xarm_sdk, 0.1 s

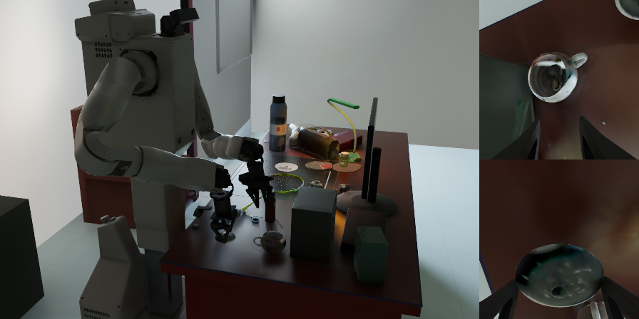R 407 -259 77, 10 1 -99, -10 100 0, 73. L 489 -111 143, 35 -52 -78, -90 4 -43, 35. Camera 963 -1655 905, -32 88 -34, 94 34 0
right.set_servo_cartesian([406.8, -259.2, 76.8, -179.9, 6.0, -174.3])
right.set_gripper_position(691)
left.set_servo_cartesian([489.2, -111.2, 142.8, -151.1, -26.9, -106.7])
left.set_gripper_position(326)

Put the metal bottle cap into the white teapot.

right.set_servo_cartesian([432.1, -239.7, 98.3, -180.1, 6.6, -173.8])
right.set_gripper_position(655)
left.set_servo_cartesian([462.9, -83.9, 142.4, -150.8, -27.4, -107.0])
left.set_gripper_position(323)
